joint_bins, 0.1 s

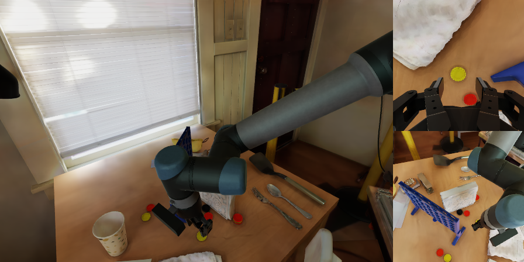R joints -170 -54 89 -120 -101 -64, 625 205 69, -5 -20 -98, 96 -26 0, 48. Camera 424 532 591, 42 -78 -46, -89 -45 -6

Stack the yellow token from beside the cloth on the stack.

128 128 128 127 128 128 145
